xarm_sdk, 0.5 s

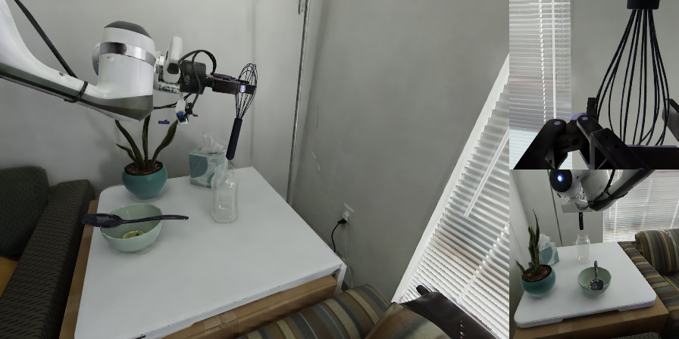R 897 18 402, 69 -71 -14, 71 70 0, 67. Camera 330 -350 508, 77 46 -45, 53 -84 6
arm.set_servo_cartesian([897.1, 18.0, 402.1, -178.2, 81.8, 136.3])
arm.set_gripper_position(648)

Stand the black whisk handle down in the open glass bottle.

arm.set_servo_cartesian([889.9, 25.4, 364.8, -178.6, 81.6, 135.8])
arm.set_gripper_position(259)
